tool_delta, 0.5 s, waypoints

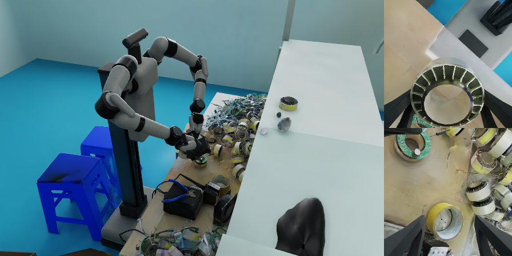R 58 925 1131, 44 80 41, 86 -51 7, 54. L -30 1023 1269, -34 92 -17, -38 3 93, 66. Camera 1097, 0 57 83, 100 0 0

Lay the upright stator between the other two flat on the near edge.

R494504500502500503501 L494489529492481514484
